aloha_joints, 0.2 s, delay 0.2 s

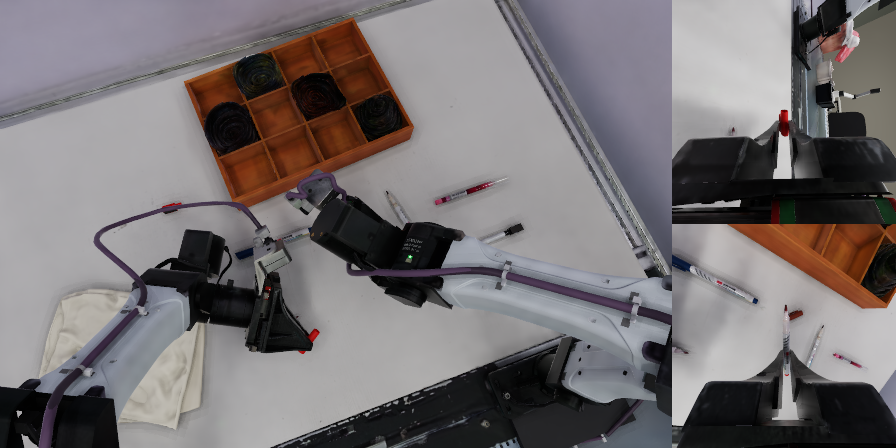R joints 43 96 60 -24 21 5, 307 -92 77, 58 8 -81, 46 -85 25, 9. L joints -25 113 58 -38 71 32, 185 46 66, -42 -85 -31, -56 -2 83, 13. Camera 152 4 755, 26 -9 -96, -34 -94 0
[-0.443, 1.964, 1.012, -0.664, 1.247, 0.564, 0.16, 0.751, 1.675, 1.045, -0.412, 0.364, 0.095, 0.11]

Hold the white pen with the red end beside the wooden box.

[-0.443, 1.964, 1.012, -0.664, 1.247, 0.564, 0.00, 0.843, 1.584, 0.896, -0.263, 0.404, -0.259, 0.00]
